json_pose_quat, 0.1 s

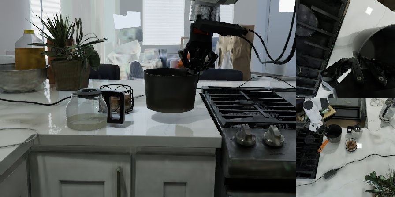R 643 -156 125, 5 10 -99, 34 93 12, 4. Camera -112 653 295, 75 -62 -21, -64 -77 1
{"arm": {"position": [0.643, -0.156, 0.125], "rotation": [0.017, 0.171, 0.983, 0.056], "gripper": 0.004}}

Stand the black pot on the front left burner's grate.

{"arm": {"position": [0.638, -0.160, 0.150], "rotation": [0.010, 0.178, 0.983, 0.053], "gripper": 0.000}}
